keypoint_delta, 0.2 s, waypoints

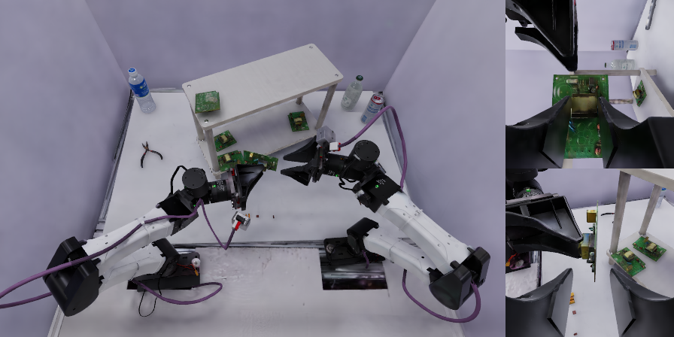R 101 642 391, -98 0 20, 20 1 98, 39. L 29 667 379, 98 3 21, -3 100 -2, 27. Camera 941, 1 86 51, 100 -1 0

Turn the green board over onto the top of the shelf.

R497499502499501497502501506 L499501500500485502499516501
